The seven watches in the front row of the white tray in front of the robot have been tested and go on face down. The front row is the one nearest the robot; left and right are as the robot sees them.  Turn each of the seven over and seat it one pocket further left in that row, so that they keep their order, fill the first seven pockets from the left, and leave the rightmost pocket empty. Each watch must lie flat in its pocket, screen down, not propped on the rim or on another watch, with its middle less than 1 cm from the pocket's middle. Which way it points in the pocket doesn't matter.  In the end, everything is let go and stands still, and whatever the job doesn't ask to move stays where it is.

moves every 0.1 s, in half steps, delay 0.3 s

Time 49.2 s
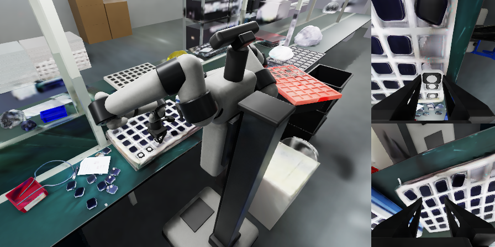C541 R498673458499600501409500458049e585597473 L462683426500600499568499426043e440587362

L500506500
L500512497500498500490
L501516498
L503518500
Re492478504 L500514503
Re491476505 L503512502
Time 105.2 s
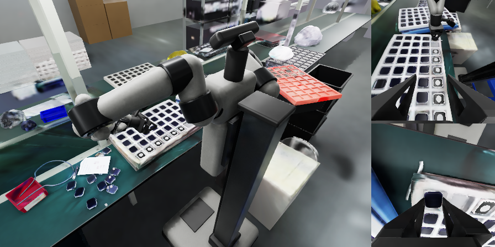C541 R512691476500600500442499419037e587605472 L457657431561556556568500426067e443573336

R478440476471500528490 L502490501512498484500
R476446463469498527490 L504492498514500483500
R469448453468496528490 L505492504514500483500
R460446451468496528490 L508494506512500484500
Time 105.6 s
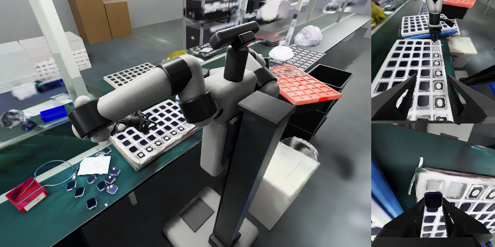C541 R510681479487599489439483423037e590601472 L457654432565548560568500426066e443575336

R455446444469496527490 L509494507514500485500
R450450443469498527490 L511494509515500484500
R466468459481498518490 L509500505509500489500
R464470459482498516490 L509502505507500491500
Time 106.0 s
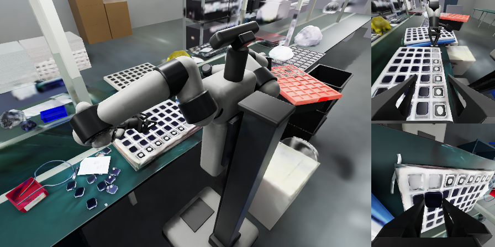C541 R503672472469589468444456430037e592600472 L457651433569534564568501427066e442579336

R451460449476498522490 L510494510513502487500
R456464458480498520490 L508498509509502489500
R460470461480500520490 L512502507507500488500
R452466455474502523490e488522496 L513498510511500486500
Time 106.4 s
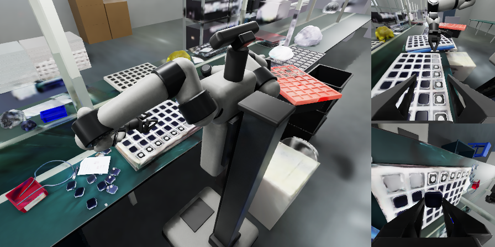C541 R495666465457578455451438439037e591603472 L458650434571523567568501427067e442583337

R463474463481500518490e490516497 L509500507509500489500
R466478466480500515490 L511502509507500491500
R456472466476504522490 L511498511511500489500
R448468459468504528490 L516498515511502489500
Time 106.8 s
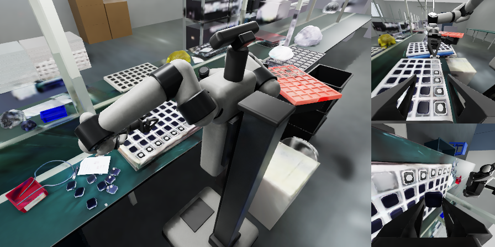C541 R487661457447564444460423450037e588609471 L460649435572514568568500427067e441588339

R454476459466502527490 L519502512509502489500
R474490475482502514490 L511500509505500494500
R478486476480502515490 L511502509504500495500
R475482473477502520490 L511500511
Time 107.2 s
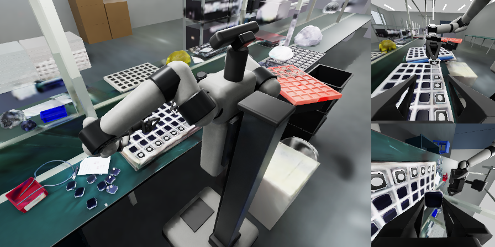C541 R478655452435542436473409467037e585616468 L462649438573504568568500427067e441592340

R479488478482500516490 L511502509502500497500
R485494480482500514490 L513502513
R484488485480500515490 L516502515
R485490483483500515490 L516502515
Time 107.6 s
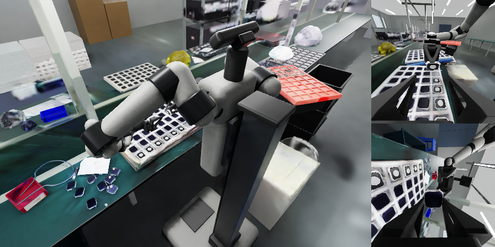C541 R473653447430526433483403480037e582625465 L464648439574501567567500426067e441594341

R492494484487500510490e488540470 L516504512
R494494488489500507490e489538469 L513504513
R495496486489500507490 L514502511
R495498486492498507490 L513502510
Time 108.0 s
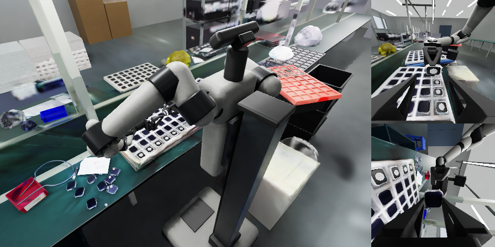C541 R470650446427511432493401491037e580631460 L465649441573501568568500427067e441595342

R499500494 L511502506
R499496494495498503490e490522480 L511502506
R499494494493500505490e488528473 L512504507
R496500489495500503490 L513504510
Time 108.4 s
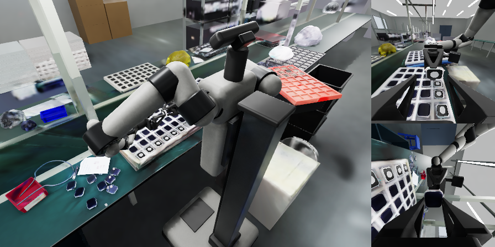C541 R469650444427505432497400496037e578637456 L466648443573500568568500427067e441596343

R499500489 L511502506
R501500496 L508502503
R502500497 L506502502
R502500497 L504504501
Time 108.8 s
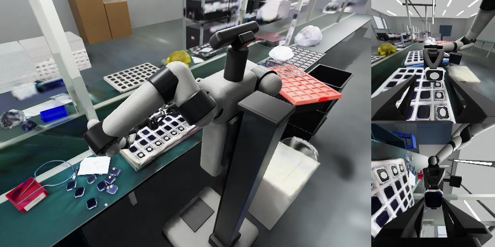C541 R468649444426500433500400500037e577640453 L468649444573500568568500427067e441596344

R502500497 L506504502
L504504501
hold
hold
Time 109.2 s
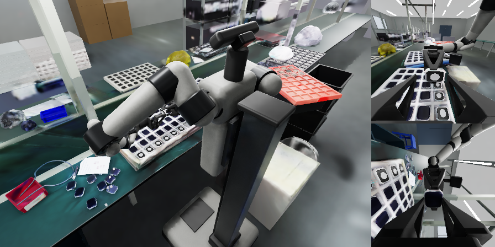C541 R468649444426500432500400500037e576640453 L468649444573500568568500427067e441596344

hold
L509500502500500500493
L513500503500500500493
L516498502501500498488
L512498501500500500493
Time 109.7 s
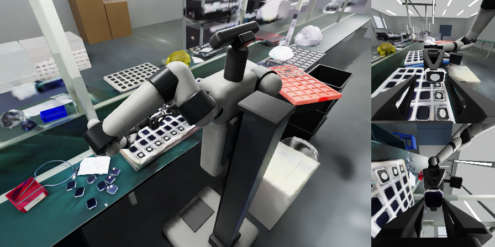C541 R468650443427501432500400499037e576640453 L468649444573501568568500427064e441596344

Re494510488 L509500502
Re494512488 L504500501
R498496496 L502500501500500500460
R501498496 L502500501500500500460
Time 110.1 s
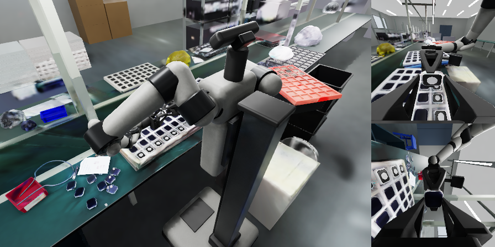C541 R469650444427502432499400498037e576640452 L471649445573501568568500427053e441596344

R501498498497500500514 L503500500501500498460
R500498497497500500514 L501500498501500498460
R498498499499500502513 L501498498500502500460
hold
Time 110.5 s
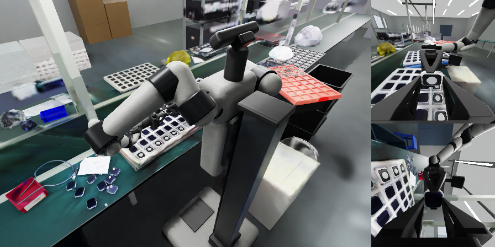C541 R469650444427502432499400498037e576641451 L471649445573501569569500427043e441596344

R508502509 L497500495
R519502518 L493500492
R534504534509500489500 L498502496490500513490
R548504545518500481500 L500504500479500524490
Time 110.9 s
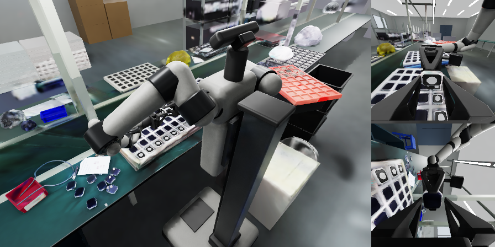C541 R468649444427500432500400500049e577641452 L471649445573501568568500427043e441595344

R555504553526500477500 L503502510474500530490
R552488551528498481500 L503500515475498532490
R531488529519498489500 L504500508487500520490
R533492529517498488500 L507504511487500520490
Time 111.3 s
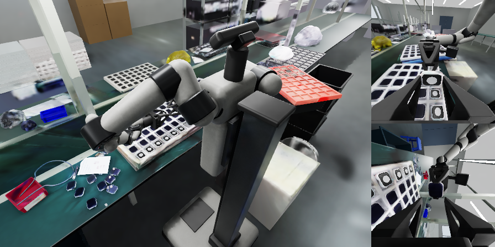C541 R478652452427514433488401493049e583635456 L473651445572519566568499426043e441590344

R543490533520498485500 L512516514479498524490
R538494530517498488500 L515502514485500519490
R535488530517498488500e526438525 L520500520488502519490
R545490530518496486500e527428527 L521518519479500524490
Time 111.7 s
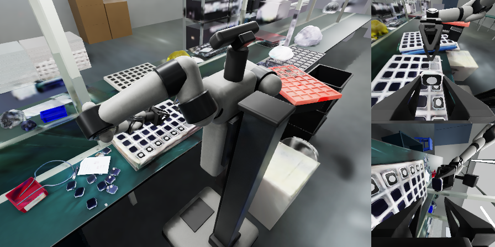C541 R487653459430531435476405481049e590624463 L475654446567540562569498427043e440582345

R538490530517496488500 L522508517485500519490
R537488531517498488500 L524504524488502519490
R545492533520498485500 L526518523479500524490
R538494530517498488500 L526512518485500519490
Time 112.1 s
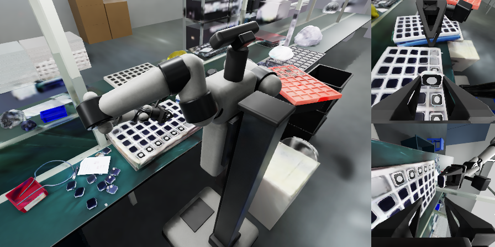C541 R496653467434545439465411471049e595612467 L480655450562555557568499427043e440578351

R537494524514496488500 L533506523486502517490
R546496529517496485500 L530522523477500523490
R537494524515496487500 L530512523485502516490
R538496520515494487500 L530510526486502517490e506512558
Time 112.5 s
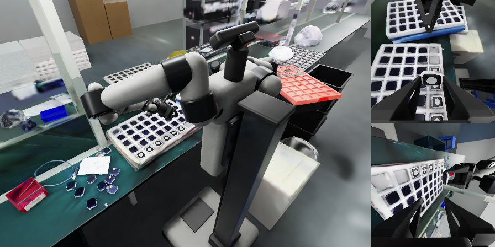C541 R503653474439557445457418463049e599602469 L484659453552571548568500427043e440577359

R547500524516494482500 L523524526477498526490e513518574
R536498518514496485500e505448504 L527510527488500516490
R535498520514496485500e503446502 L536512523485502516490
R542498528519496482500 L524526521476496527490
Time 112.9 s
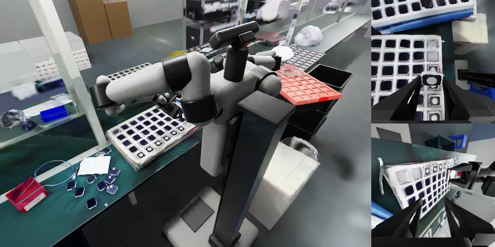C541 R513654482447570453447429453049e601593469 L489665457539585536568499427043e442578371

R546494536523496480500 L538522532476500527490
R544496532524496478500 L545518533477502526490
R539498528524496478500 L536522526477502526490
R536498526524494478500 L532524525479502524490
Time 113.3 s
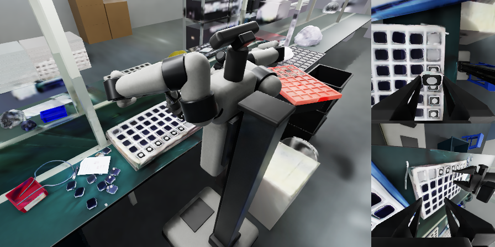C541 R523655489458582461438442446049e601583470 L496670460525594522568499427043e448582387

R534502519523494477500 L529526518481500518490
R529502515523496477500 L529524512483500515490
R511498506513496487500 L519516502489500507490
R508498503511496489500 L513516500493500505490
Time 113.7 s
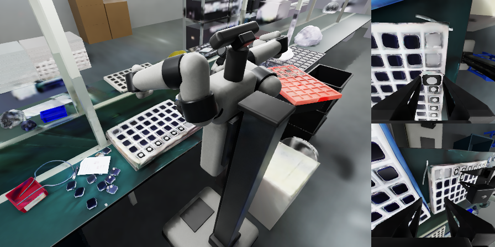C541 R532656496472593475431463438049e601574469 L500674466507600507568501427043e458585403

R511500506515496484500 L504522498492500507490
R506498499513496487500 L505518497493500502490
R501496498512496491540 L507514498
R502498501513496490540 L501516498
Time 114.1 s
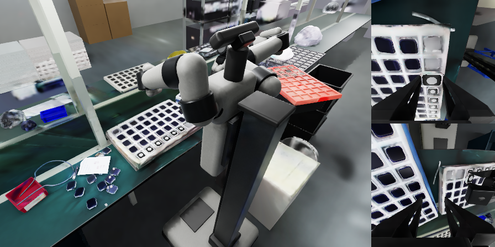C541 R537657499485598485427479435049e601570468 L502678466500600501568501427043e465587409

R501498498511496489526 L500518497
R497498495507496495507 L504512498
R492498494505496497500 L504510498
R495500493507496495500 L504512498e506496505
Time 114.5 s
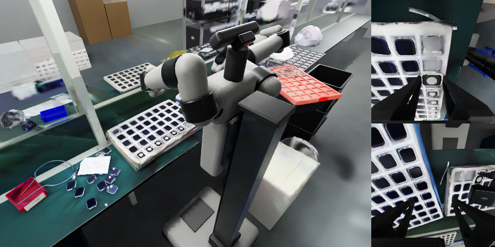C541 R539657500493600493426490434088e601568468 L502681466500600500568500427043e467588410

R495498493507496495500 L501514498e506498505
R493500492505496497500 L500506500
R495500493505496497500 L500504503
R493500492505496497500 L500506503
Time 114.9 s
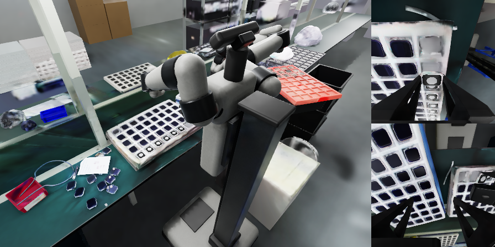C541 R539657501497600497425496433089e601568468 L503684465500600499568499426043e467589411

R493500492502496497500 L499504502
R492500491e502510501
R492500491
R495500491
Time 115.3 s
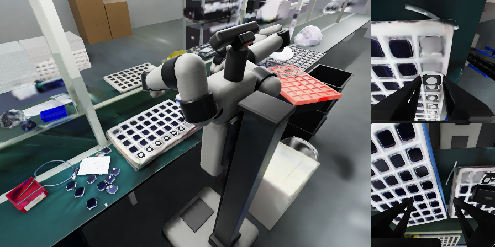C541 R540657502500600501425501434089e601568468 L502684466500600500568500427043e468589411

R494494498
R494496495
R497498495
R497500495
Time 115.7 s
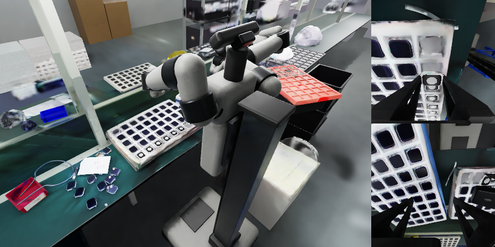C541 R539658501500600500426500433089e601569468 L503684466500600500568500427043e468589411

hold
hold
hold
L503506500
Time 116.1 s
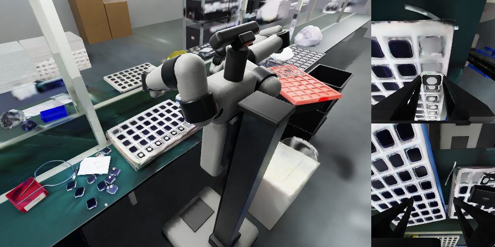C541 R539657501500600500426500433089e601569468 L503684466501600500568499427043e468590411

L501510498500498500490
L503516500
L502516501
L500516503
L503514502
L503510502
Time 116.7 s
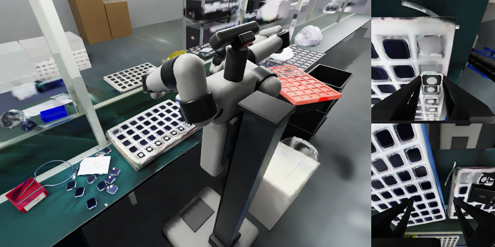C541 R539657501500600500426500432089e601569468 L502687466501600499569498427043e468591411

L503506502
L503502502502500501514
hold
L502496501
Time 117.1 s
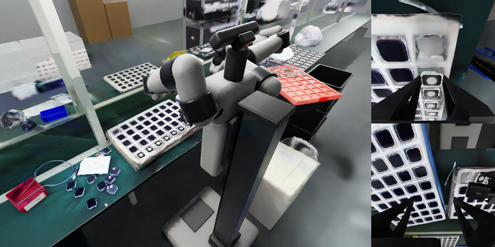C541 R539657501500600500426500432089e601569468 L502689466501600499569499428043e469593411

L502492501500500500496
L500478503
L498466503
L496442502
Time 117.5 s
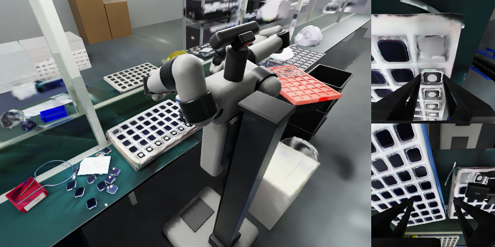C541 R539657501500600500426500432089e601569468 L502689466500600500569500427047e469592411

L490426500
L485422496
L482426491
L477434487500498503540
